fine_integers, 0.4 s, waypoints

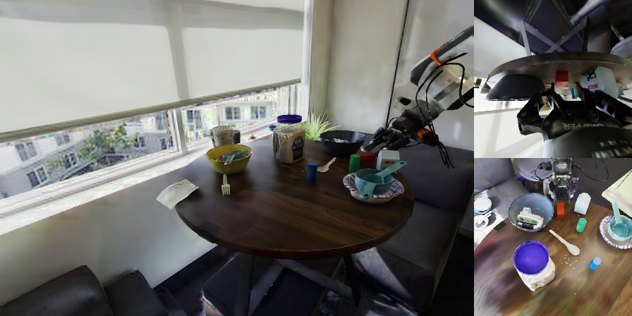R 540 -265 41, 49 59 -64, -76 65 2, 54. Camera 295 642 374, 68 -63 -37, -70 -71 -7
53968,-26498,4058,-9516,21047,4700,5401

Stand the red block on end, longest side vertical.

54769,-26353,1821,-9742,20771,4735,5405
